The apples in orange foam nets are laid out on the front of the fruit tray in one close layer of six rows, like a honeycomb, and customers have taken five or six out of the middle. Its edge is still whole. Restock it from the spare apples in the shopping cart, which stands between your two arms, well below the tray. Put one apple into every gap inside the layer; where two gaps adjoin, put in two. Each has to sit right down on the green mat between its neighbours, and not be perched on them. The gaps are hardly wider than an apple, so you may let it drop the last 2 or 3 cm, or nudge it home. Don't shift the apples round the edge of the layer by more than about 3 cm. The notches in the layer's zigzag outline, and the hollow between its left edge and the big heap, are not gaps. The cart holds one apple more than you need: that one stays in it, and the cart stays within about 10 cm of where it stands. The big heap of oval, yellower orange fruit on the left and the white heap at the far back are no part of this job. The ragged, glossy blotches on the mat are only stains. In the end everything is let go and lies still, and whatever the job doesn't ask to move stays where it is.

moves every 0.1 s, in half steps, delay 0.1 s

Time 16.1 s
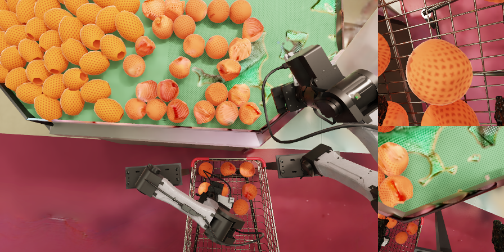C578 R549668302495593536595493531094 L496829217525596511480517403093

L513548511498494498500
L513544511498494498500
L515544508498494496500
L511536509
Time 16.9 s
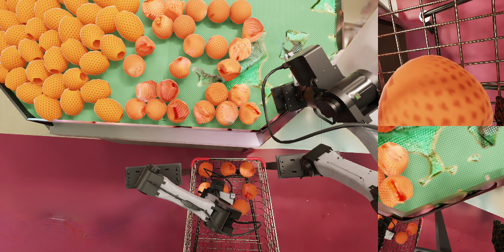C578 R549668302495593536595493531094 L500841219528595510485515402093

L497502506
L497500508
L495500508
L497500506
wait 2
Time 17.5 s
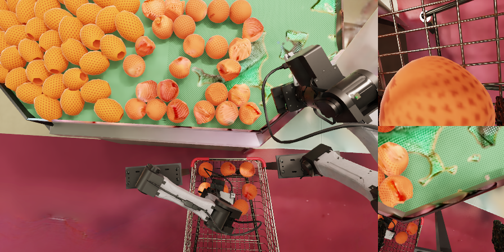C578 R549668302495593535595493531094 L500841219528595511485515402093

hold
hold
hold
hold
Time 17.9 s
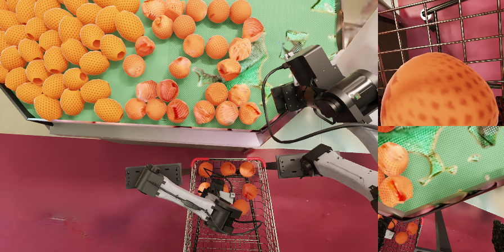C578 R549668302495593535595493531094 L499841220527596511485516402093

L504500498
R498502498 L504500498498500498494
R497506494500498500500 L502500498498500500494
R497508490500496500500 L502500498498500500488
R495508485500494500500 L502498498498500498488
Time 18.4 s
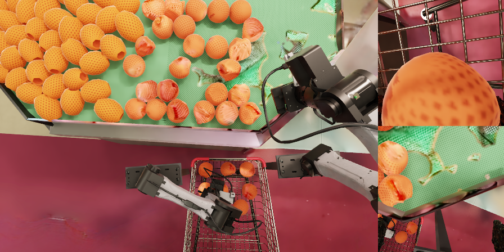C578 R549668302496594535595493531094 L499841220527596511486516402087

R493506485504494500500 L502498498498500498488
R492504483504492502500 L502496496498500500488
R494504481506492503500 L506484497500500500488
R494504483506494503500 L507472495500500500494
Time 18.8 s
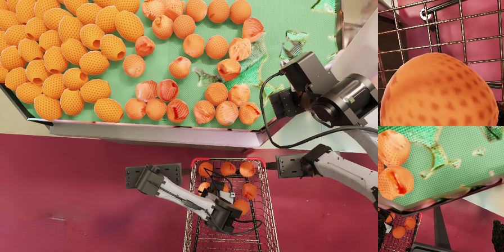C578 R548671299495595532593492536094 L499841220527596511485515402075

R492506483506492503500 L511438489500502500488
R491506485508494503500 L522406482500502500494
R491508485508494503500 L534364483498500500494
R491506485510494503500 L542340486496498502494
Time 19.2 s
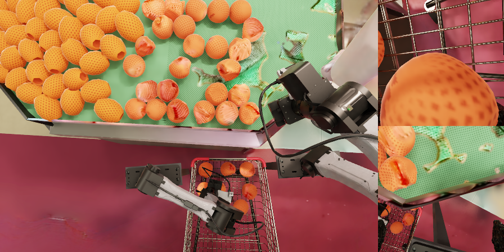C578 R548674294494595531591492542094 L496831222522597514485517403075

R491506487510494505500 L534320501494496503504
R489508487510494505500 L520316516491492509500
R487510487510492505500 L501318530489492513500
R485512484512490505500 L484322539486492517500
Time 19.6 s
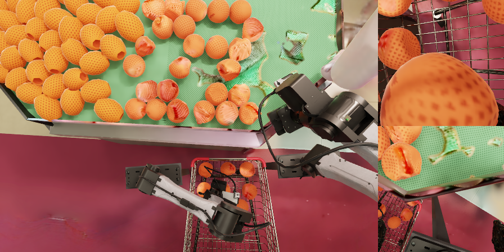C578 R547677289493595529588491547094 L500802225519597512490515402075

R484514482511490507500 L476324542484492515500
R484516482511488507500 L470324541482494514500
R482520478511486507500 L466326543481494508500
R480524476511484509500 L462328542479494506500
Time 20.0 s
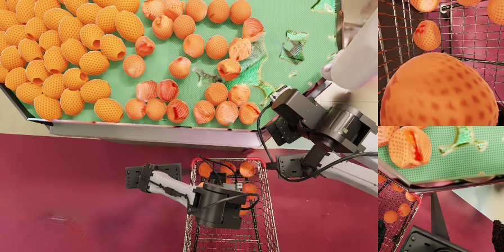C578 R546682283491595529582491556094 L499773234515599507497508400075

R477530470509480509500 L453332546480492502500
R475532467507480509500 L441336546480492500500
R470540461505476509500 L437340548481492494500
R468548457505472509500 L431342547483492490500
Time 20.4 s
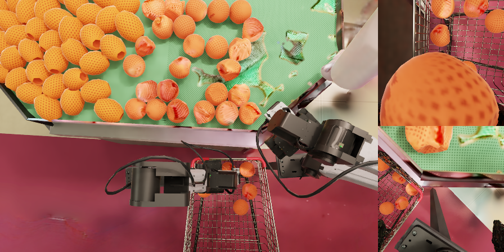C578 R545690275488596526572490569094 L496744245523597503508501400075

R463560448503468506500 L421350548487490487500
R457566443501466506500 L415354546491490487500
R448580436498462502500 L413360547497484488500
R441590430496460500500 L422354552501482486500
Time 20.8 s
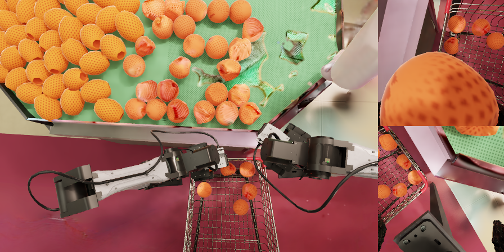C578 R543700265486597521555490583094 L487722257534594507520500402075

R432608419495458493500 L431354567509476487500
R427620406493456489500 L436358580515472489500
R426630398493456491500 L438376594516470498500
R425634390492458495500 L443386609520470500500
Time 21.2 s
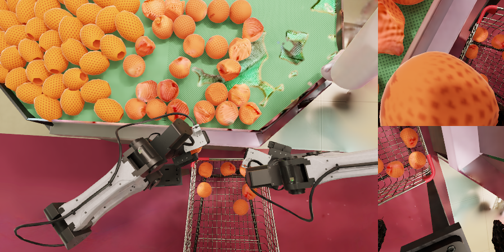C578 R538723251500598518523482596094 L473698274534591524545507411075

R429640386490462501500 L447398627522472502500
R435644383487464505500 L450410642522474504500
R444648382485468511500 L448422658523476506500
R446650378482470514500 L447426668527478507500
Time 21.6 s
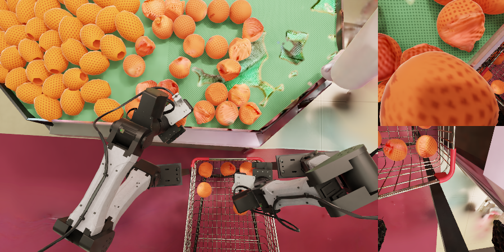C578 R536747238509597521496480598094 L461688295520593532563513424075

R445650372478474520500 L448438678529480507500
R443652368476476522500 L449442690534482505500
R453656371474478521500 L453462688532486505500
R462658374472480521500 L453476682528488505500
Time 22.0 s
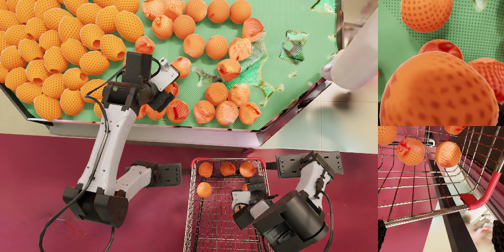C578 R534773223504598518479483596094 L450687318509593535572519433075

R470660378472482521500 L464494659524492504500
R478660383472484519500 L472504642520494502500
R479652393472488519500 L488520599512498501500
R481644406472492517500 L499532566506500499500
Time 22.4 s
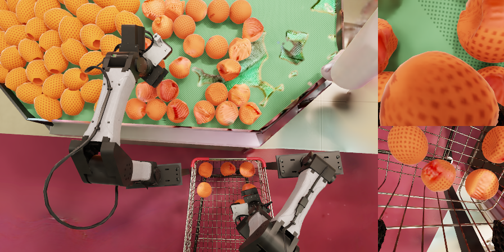C578 R533799209496599509468490594094 L444696336503594533575520436075

R482618436479498512500 L506532541502502498500
R482598458483502508500 L507532531500502498500
R484566474487504507500 L507524529502502498500
R488546481491506505500 L507518527504502496500
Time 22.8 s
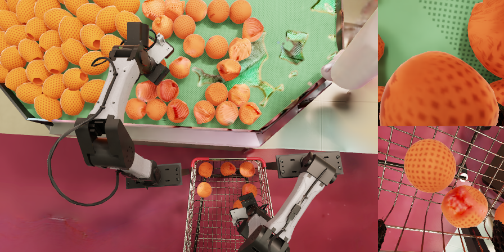C578 R531816202492600502466495594094 L444705337502597525574515435075

R493526487494506503500 L507500527508500497500
R493516489494504501500 L507490527511500495500
R497510494496504502500 L508484525513500495500
R498510496 L508484525513500495500
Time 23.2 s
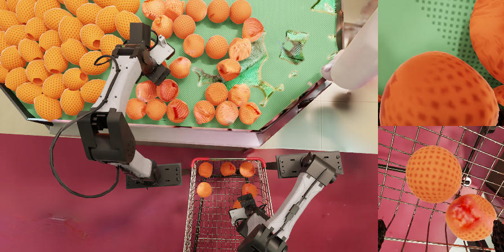C578 R530818201491600501467496594094 L444707337502597523574514434075

R500510496 L508484525513500495500
R498510496 L508484525513500495500
R500508498 L508484523511500495500
R500506498 L506486517508500497500
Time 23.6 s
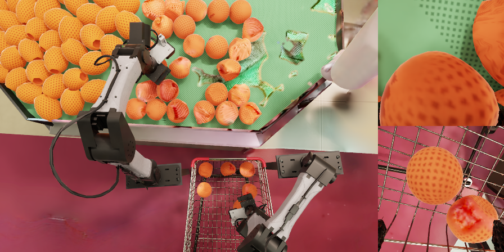C578 R530819201491600501467496594094 L444706338502597526574515435075

L507488513506500497500
L505490509
L505490507
L504490504
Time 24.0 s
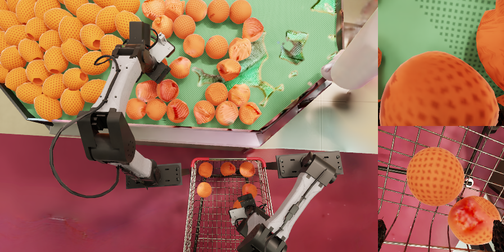C578 R530820201490600500468497595094 L444706340503596527574516435075

L504492504
L502492502
L502494500
hold
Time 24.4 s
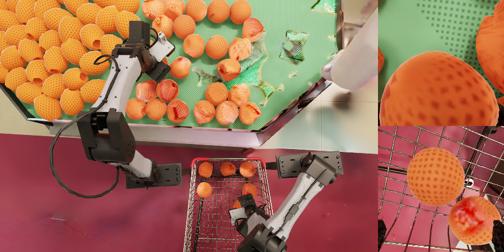C578 R530820201490600500468497595094 L444706340504596528574516435075

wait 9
R489520493 L498496500500500500514
R478540484498502502500 L498496500500500500508
R476558483 L500490500502500500500
R484564498500504500500 L501494492502502500500
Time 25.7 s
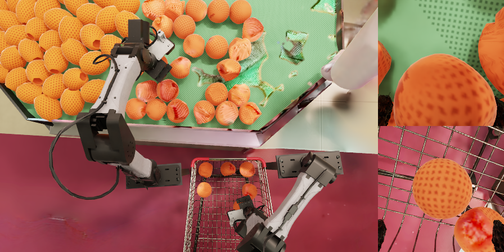C578 R527825196488599496468500595094 L445703342504595531574518436083

R495560512 L501466472510502501500
R500554516504504496500 L502434456518502500500
R501546514504502498500 L501442454516502500494
R499544512 L498474464506502501494
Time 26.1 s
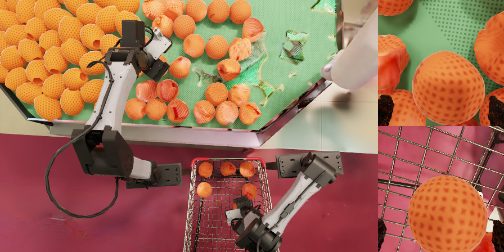C578 R525835196487599495470501595094 L444688339505589545575527439081

R499536512502502498500 L499528474490502501488
R499528512 L500564478480502502488
R503514514 L500578482474502503488
R503506510 L500588484472502503488
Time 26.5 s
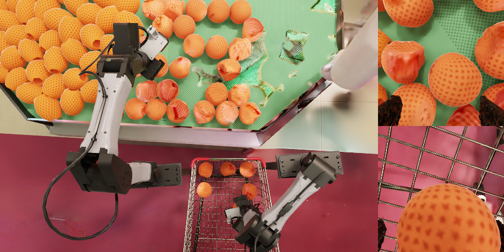C578 R525840196486599494470501596094 L444684339505587549575529440065

R503500510 L499598488470502503488
R503500510 L501602490468502503488
R503500510 L499592490472502503490
R503500510 L499580490474502501494
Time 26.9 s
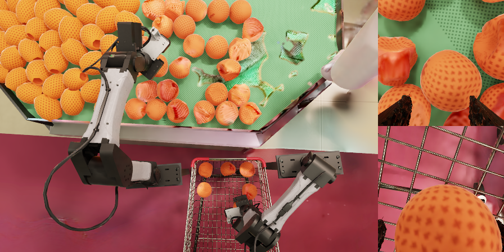C578 R525840197486599494471501596094 L444691339505591542575525438047

R501500508 L499564488480502502500
R502500504 L499554488482502502500
L501550488484502502500
L499550488484502502500
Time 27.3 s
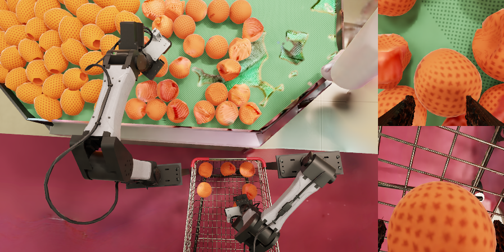C578 R525840198487599496471500596094 L444693339505591540574524438046

L499550488484502502500
L499550488484502502500
L499546488486502503500
L499532488490502501500
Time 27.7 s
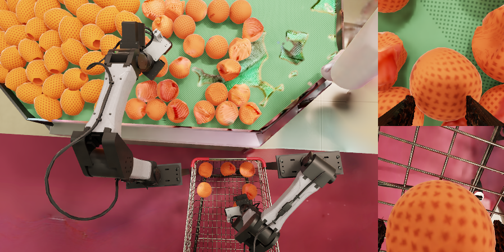C578 R525841198488599496471500596094 L444696339505593537574522437046

L499524488492500501500
L499524488492500501500
L499524488492500501500
R498500498500500502494 L499508488496500502504
R498500498500500502494 L499494488500500500500
R498500498500500502488 L499468488508500501500
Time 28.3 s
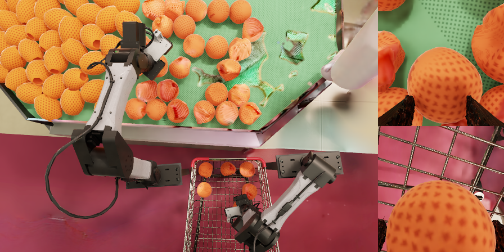C578 R525840198488599496471500596089 L444696339505593537574522437048

R498498500500500500488 L499442490516500500500
R498498500500500500488 L507432475520502502540
R498496500500500500488 L514422463524502504540
R496484500500500500488 L524432438521502508527
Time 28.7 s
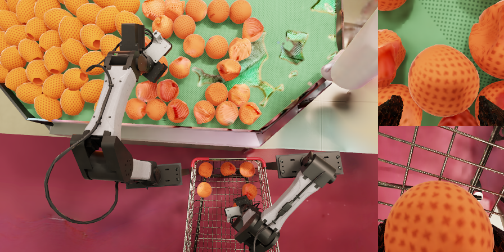C578 R525841198487599497471499596074 L446692336505591541574524437087

R494472499498502500488 L528446424519502514507
R488438501500504498488 L528462406515500516500
R478406502500508500494 L527470396512500517500
R448356499494512503494 L526478382512502517500
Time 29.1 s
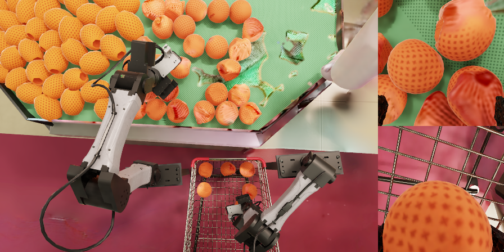C578 R529836203491600502472496596073 L454689322503589545567532433093

R426326499489514509494 L527482374512504517500
R426312519487516511504 L524490364513508515500
R432316533484516515500 L520496361513510513500
R447324549484516517500 L514504357509514509500
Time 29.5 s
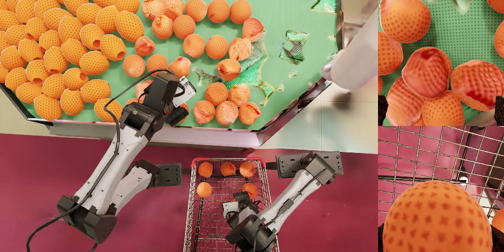C578 R522813208492600501481497598073 L462689303503588548556538427093

R454328558482516518500 L510510356507518507500
R454328560480516522500 L502516358504524502500
R448328559479516528500 L498522359500530502500
R442326558478516536500 L490526364494534499500
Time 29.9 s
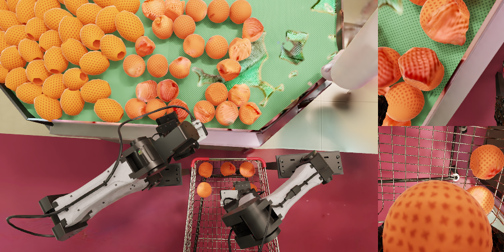C578 R519783224487599498495501600073 L470693275516587546532540414093

R442326560480516540500 L487530372492536499500
R445326565482516542500 L484538380490536503500
R451328569485514545500 L485544386487534505500
R456330574492514543500 L488552396489528507500
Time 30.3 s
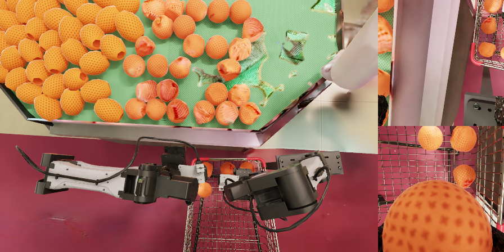C578 R512755236467594493507510599073 L472700250528591531497533406093

R466334577498512540500 L494562401491522511500
R470340577505512529500 L505578408497516514500
R472344578508512521500 L521588408497512512500
R464346575511512507500 L539602415497504512500
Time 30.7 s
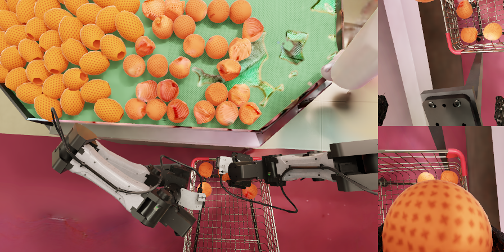C578 R506729250449586498516512598073 L469713236519594529474533409093

R446336575514512503500 L552614419495500512500
R433336584514512497500 L564628428491496511500
R432340596515514493500 L569640433487494511500
R434364618514516485500 L572652441479490508500
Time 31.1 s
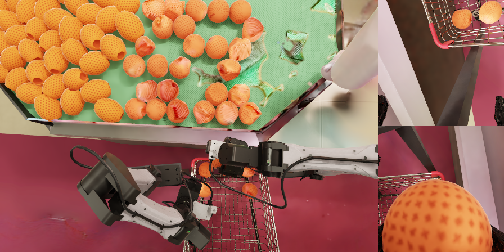C578 R496704263449586506524507597073 L472735228501594535468534411093

R438388632510516479500 L574660443475488508500
R441416649506514477500 L578664442470486503500
R442430657504512478500 L578668444468486501500
R442456659502508480500 L569672451466484499500
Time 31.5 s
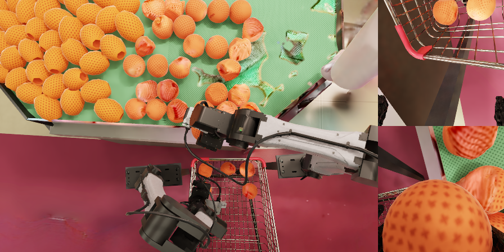C578 R484691287463592514536501593073 L477763225486595529473524407093

R442478659500506482500 L561674458466482497500
R448516654497502486500 L552670465466482495500
R453544648497502488500 L545664468466484495500
R473562592493498487500 L539650472471486493500
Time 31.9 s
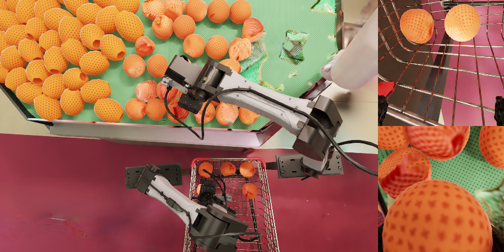C578 R475695314475596514542497591073 L480793222480597515483512402093

R486566541491496489500 L533638475475488493500
R494554503491494491500 L524612480482494494500
R491542491490494495500 L516590485488500497500
R486532495494496497500 L509558491494502497500
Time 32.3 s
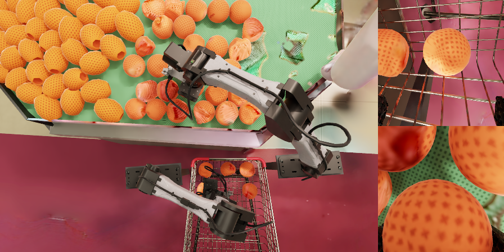C578 R477708320485599508542499591073 L482815220481598505488503401093

R486526497496498500500 L511538493
R484508498 L511518495
R482502498 L513508495
R484502498 L508500497
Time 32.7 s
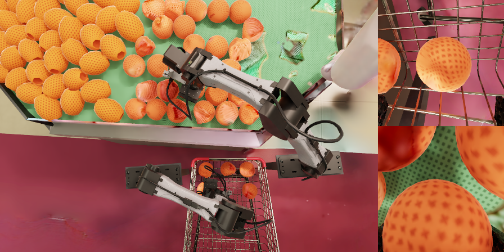C578 R477711320487599507542499591073 L482819220482598504488502401093

R484502498 L506500497
R484502498 L506500497
R484502498 L506500499
R484502498 L504498498
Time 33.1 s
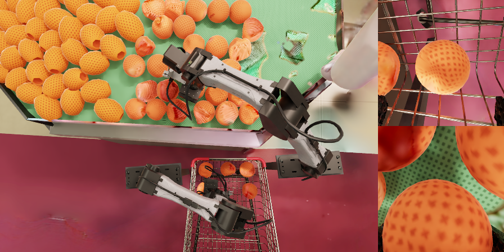C578 R477711320487599507542499591073 L483820219483599503488501401093

R486502499
R486502499 L494498503
R486502499 L494498503
R486502499 L496498502
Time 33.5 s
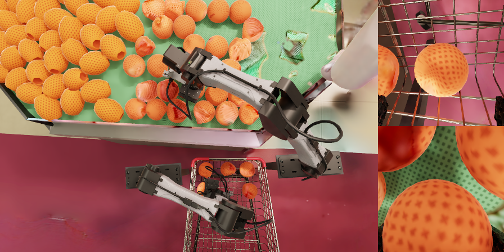C578 R477711320487599507542499591073 L483820219483599503487501401093

R486502499 L498498502
R486502499
R486502499
R488502499
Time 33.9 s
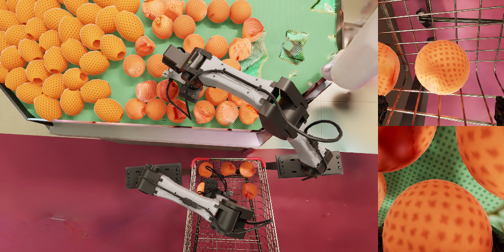C578 R477711320488599507542499591073 L483820219482598504487501401093

R488502499
R488502499
R488500499500498504514 L494522499500502502500
R488500501500498504508 L484544500502504504500
R494492501502498504500 L469564505501504506500
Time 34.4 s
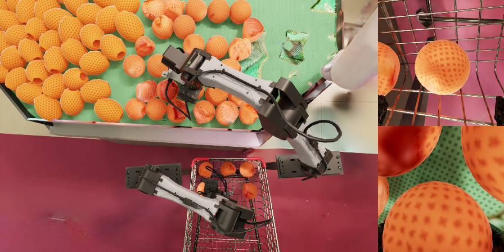C578 R473712319484599506540501591083 L484822219482598503487501401093

R514478505 L459570508503504508500
R522438496508500503500 L461560510503504506500
R526402481511498509500 L469554505502504504500
R526396481513498509494 L478548502
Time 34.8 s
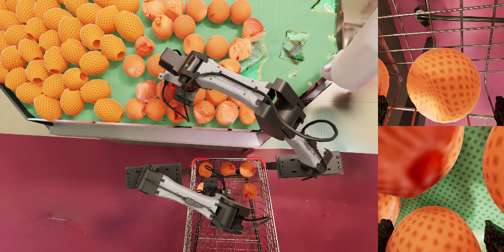C578 R471711318482598505539502592081 L480832220480598504487502401093

R528400483513498509494 L482548500
R529434495508502503488 L482540500
R536472502505504494488 L480530502502504502500
R540496506501506488488 L482516500
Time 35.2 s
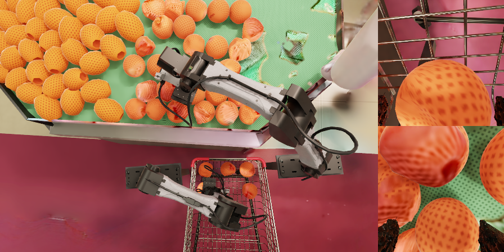C578 R470700315474596509537501593066 L479839220480598504486502401093

R539506510499506488488 L486508501
R539520512497506486488 L486504501
R541532516496508483488 L488504503
R540534518496508481493 L486504503
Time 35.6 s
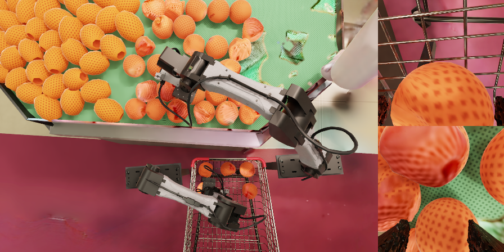C578 R470702315475596509537501593049 L479840220480598504486502401093

R539530516498506484500 L486504503
R537516514499506486500 L488504503
R539514512497506486500 L492502501
R541514512497506486500
